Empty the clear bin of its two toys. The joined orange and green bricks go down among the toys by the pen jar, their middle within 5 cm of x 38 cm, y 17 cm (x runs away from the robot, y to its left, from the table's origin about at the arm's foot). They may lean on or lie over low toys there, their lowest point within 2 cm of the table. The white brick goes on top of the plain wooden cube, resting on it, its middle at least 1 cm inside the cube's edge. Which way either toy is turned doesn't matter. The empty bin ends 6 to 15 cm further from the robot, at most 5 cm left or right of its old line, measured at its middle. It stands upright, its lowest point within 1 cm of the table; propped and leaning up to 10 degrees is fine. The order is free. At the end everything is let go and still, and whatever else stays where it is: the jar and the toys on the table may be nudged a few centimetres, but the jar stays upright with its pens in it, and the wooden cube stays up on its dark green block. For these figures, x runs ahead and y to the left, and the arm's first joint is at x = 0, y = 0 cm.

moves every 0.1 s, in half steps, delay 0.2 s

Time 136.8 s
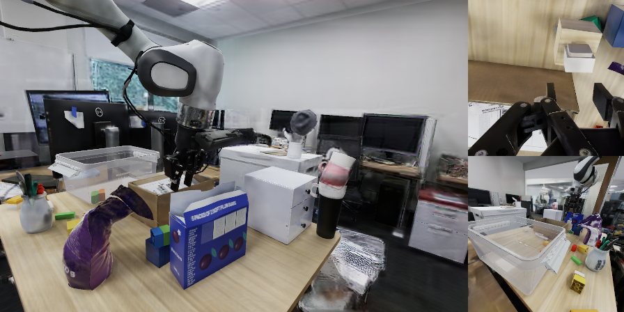C512 R463552397480597513449501414036e386438329

R422494506494502492500
R424496508493504490500
R417494516493504488500
R432494510493504488500
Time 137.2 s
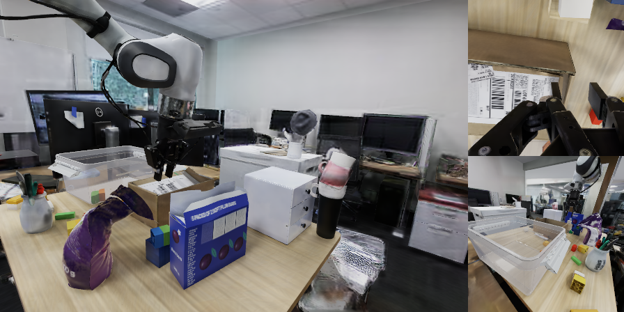C512 R452551401480597511449499414035e380436326

R431492514495502488500
R427492514495502488500
R419492518495502486500
R437494511495504488500
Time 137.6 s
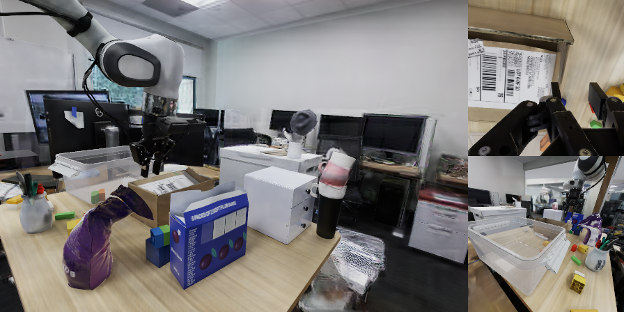C512 R440550406482598509449499414035e376434323

R433492512495504488500
R431492514495504488500
R421492518495502486500
R439494513497502488500
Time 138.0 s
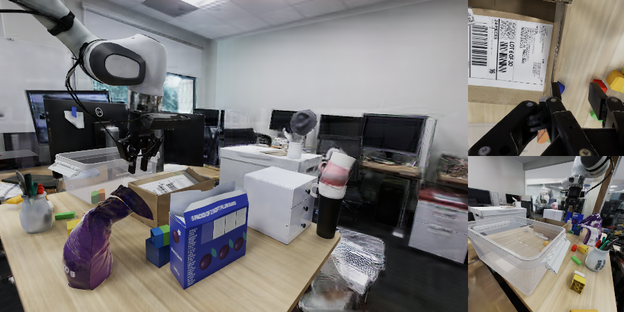C512 R430549410484598507449498414035e373433321

R437494513497502486500
R435494515497504486500
R425492520497504486500
R441494513497502488500
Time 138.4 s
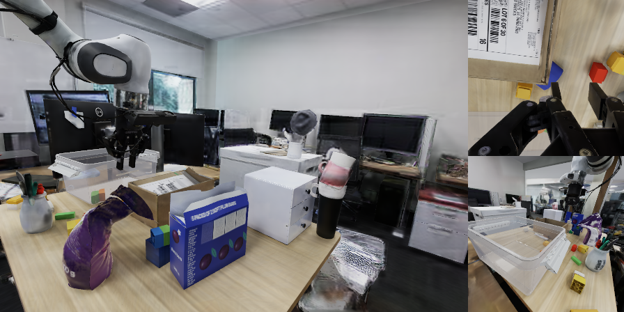C512 R419549415486599506449498414035e370433320

R439494515497502488500
R437494517497502486500
R427492524497504486500
R443494515499502488500
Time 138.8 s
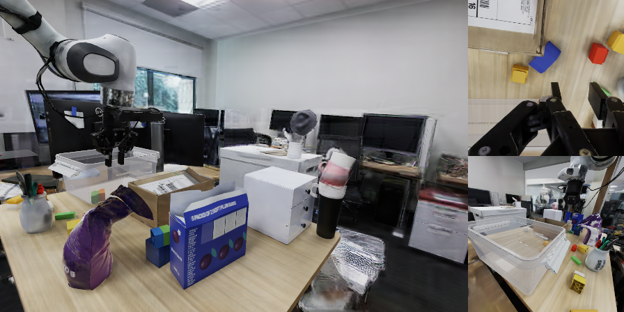C512 R410548419488599504449497414035e368432320

R441492517499502488500
R441492519499504486500
R431492526499504486500
R447492521499502488500
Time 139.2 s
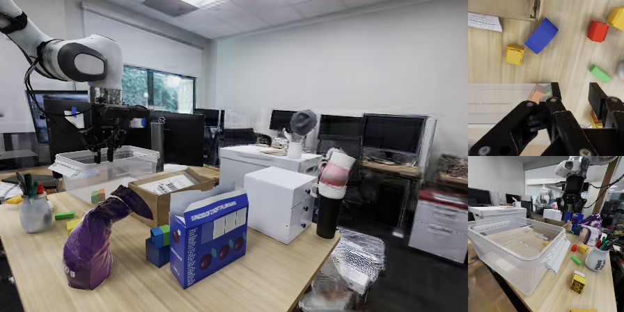C512 R399548423490599503449497414035e366432320

R443490525499502488500
R443488529499502486500
R438488533499502486500
R449490529499502488500
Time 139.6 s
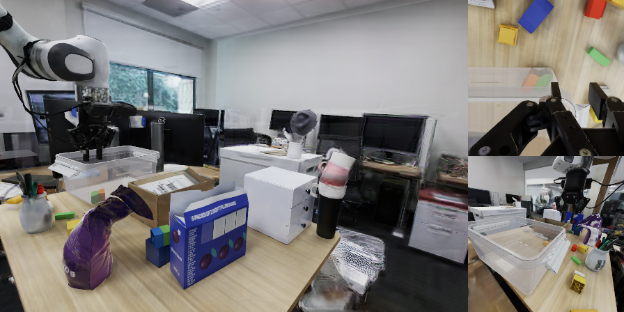C512 R389547427493600501449497414035e364432321

R455494528497502490500
R467496526497504490500
R471498524497504490500
R473498521497504490500
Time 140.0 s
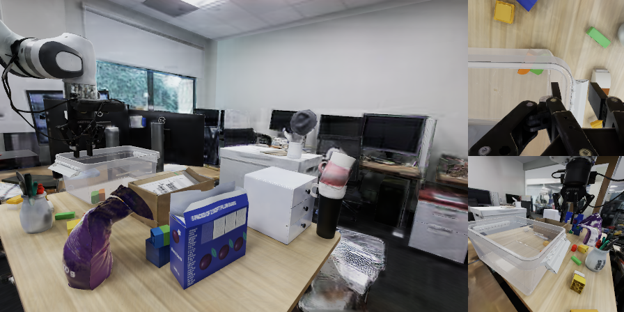C512 R379546431495600502449499414035e363433322

R477498517498502492500
R483498515498502492500
R487498513496502492500
R489496513496502492500
